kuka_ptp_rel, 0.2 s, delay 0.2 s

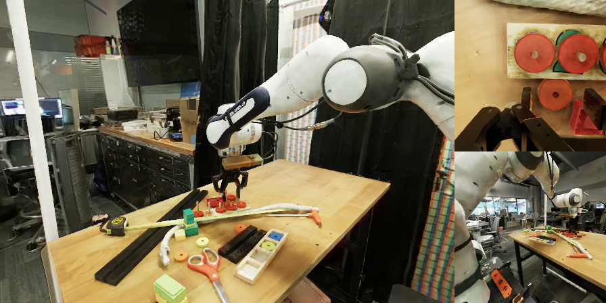R joints -3 41 -6 -82 4 122 12, 715 -90 35, -2 1 -100, 37 93 0, 50. Camera 133 473 423, 70 -66 -25, -69 -72 -3

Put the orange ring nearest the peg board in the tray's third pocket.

PTP_REL {A1 -0.01, A2 0.33, A3 0.01, A4 0.02, A5 0.04, A6 0.31, A7 -0.02}
GRIP(50.0)
